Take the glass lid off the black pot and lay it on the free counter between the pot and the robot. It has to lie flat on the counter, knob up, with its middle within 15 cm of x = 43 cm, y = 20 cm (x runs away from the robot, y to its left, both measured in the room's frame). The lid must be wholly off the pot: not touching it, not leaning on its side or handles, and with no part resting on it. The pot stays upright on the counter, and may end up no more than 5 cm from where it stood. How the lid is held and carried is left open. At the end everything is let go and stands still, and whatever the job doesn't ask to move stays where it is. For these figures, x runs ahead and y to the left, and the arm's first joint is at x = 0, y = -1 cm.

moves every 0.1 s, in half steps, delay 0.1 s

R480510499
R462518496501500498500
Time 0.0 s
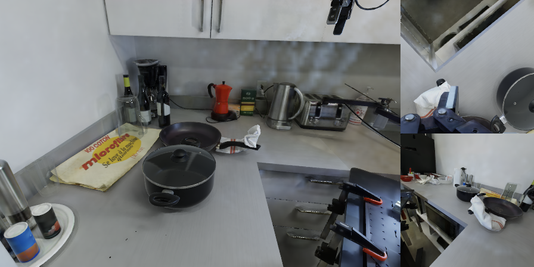C526 R586492396487598482431478431088e658429306

R421538492504500497500
R386556490506502497500
R354572485507502495500
R339582483505502494500
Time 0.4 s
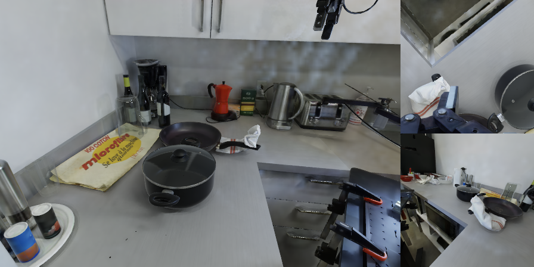C526 R576496395489598485432481429088e654428309

R335588483505502494500
R333590487505504494500
R334592490507504495500
R335590492507504495500
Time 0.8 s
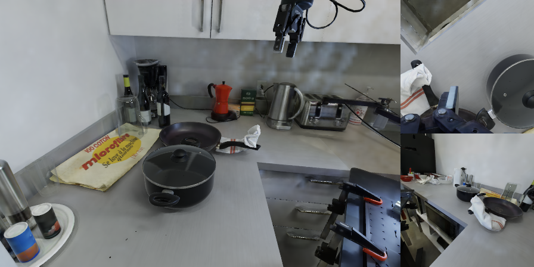C526 R552510392492599489432487428088e643426316

R334590494505504496500
R333592496505504494500
R334596498505504494500
R335600499508504493500
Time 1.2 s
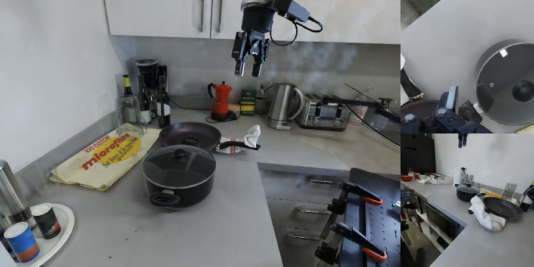C526 R528524389494600493432491428088e626428325

R339608501508504493500
R342612503508502493500
R351618503508502493500
R359622507511502492500
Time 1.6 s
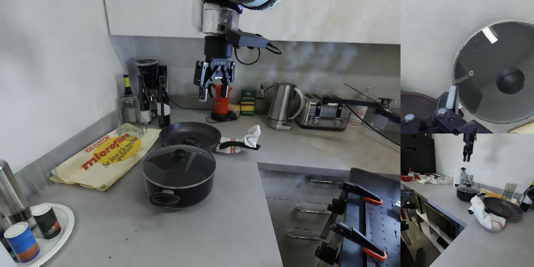C526 R506541386497600496431495428088e607434334

R381614507508504493500
R399606508506504497500
R425582510
R444562511
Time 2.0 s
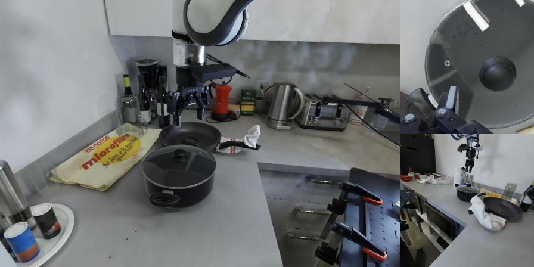C526 R491559385500600499431499428088e591445339

R465532511
R477510510
R485498508
R490494506
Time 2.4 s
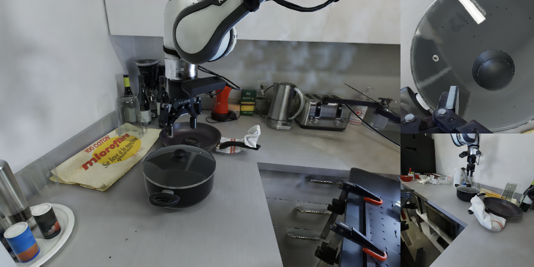C526 R486565386500600499431499428088e586450341

R494496503
R496498503
hold
hold
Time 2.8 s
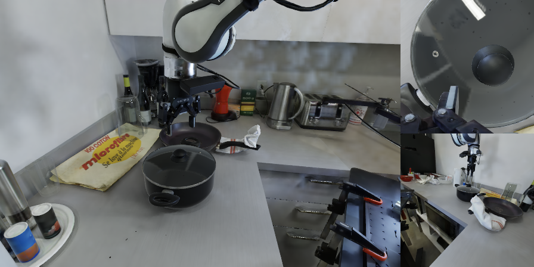C526 R485564387500600500430500428088e585451342

hold
hold
hold
hold
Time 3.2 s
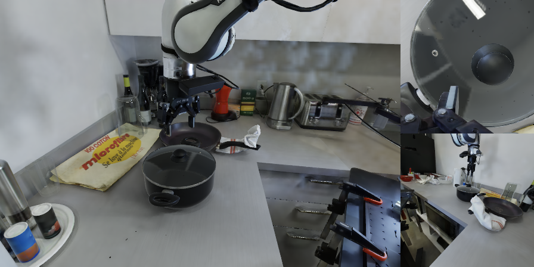C526 R485565387500600500430500429088e585451342

hold
R500518500
R499538502
R498566504
R495586506
R494574508
R494570508
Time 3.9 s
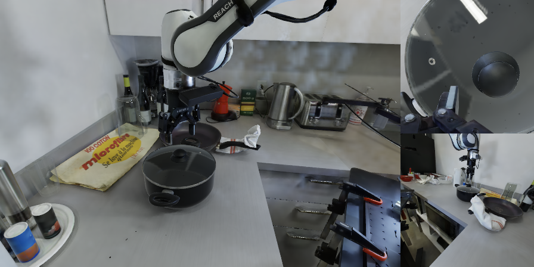C526 R485573386501600499430501429088e582454343

R494562508
R493548510
R493540510
R494524511
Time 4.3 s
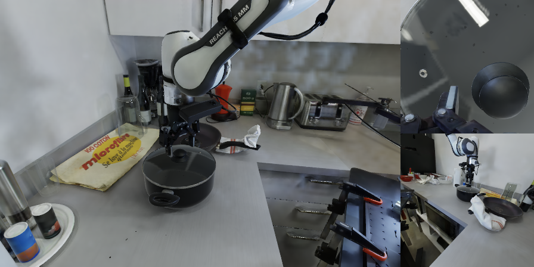C526 R485583386502600499430501428088e579458344

R495514509
R495504509
R497500510
R497500510503500504460
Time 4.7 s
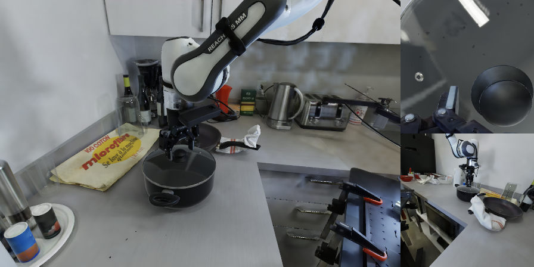C526 R485585386502600499430500428088e578460345

R498500508501500503460
R501500507502500501460
R502502505502500501460
R501502503500500500460
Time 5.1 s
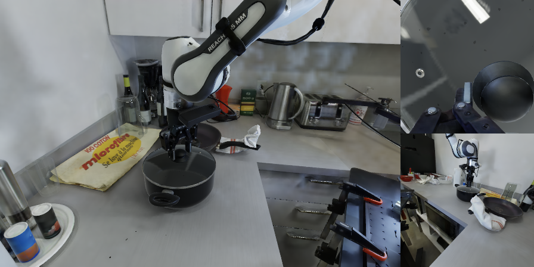C526 R484585387501600500430500429060e578460345

R500502500500500500460
R501502498500498500460
R501502498500498500460
R501502498500500500460
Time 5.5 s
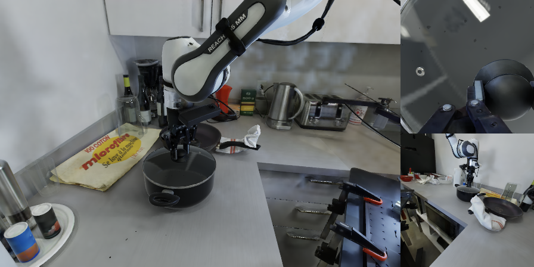C526 R484585387500600500430500429047e578460345

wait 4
R501490498
R501480498
R501458498
R501436498
R501418498
R504404497
R506414497
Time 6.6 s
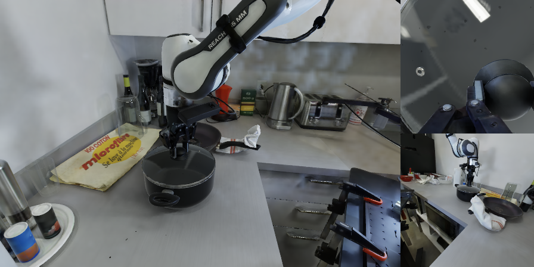C526 R484582388500600500430500429047e579459344

R509432496
R511450497
R512462495
R512464495
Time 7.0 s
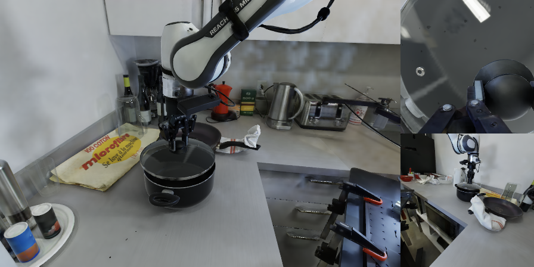C526 R483577388499600501430500429047e581456344

R512464495
R509466496
R506472497
R504484497
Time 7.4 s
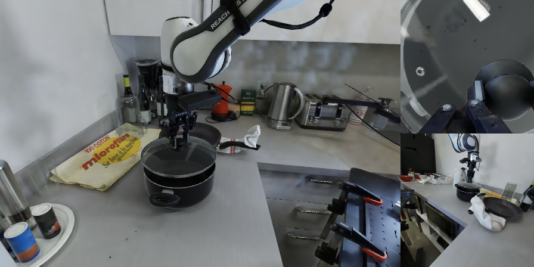C526 R484574388500600500430501429047e581455343

R504496497
R501506498
R499508497
R496506498
